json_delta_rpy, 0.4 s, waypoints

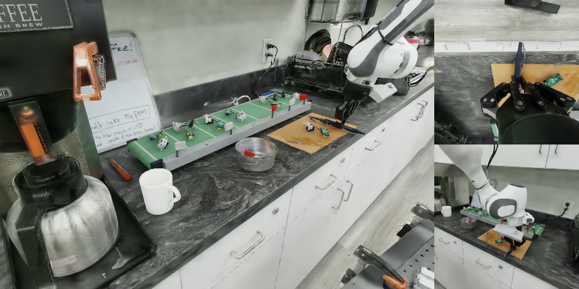R 545 -210 23, 16 3 -99, -16 99 0, 20. Camera 46 625 425, 75 -45 -49, -52 -86 -1

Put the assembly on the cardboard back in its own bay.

{"arm": {"position": {"x": -0.7, "y": 0.3, "z": 2.5}, "rotation": {"roll": -0.1, "pitch": 0.0, "yaw": 0.0}, "grip": 0.51}}
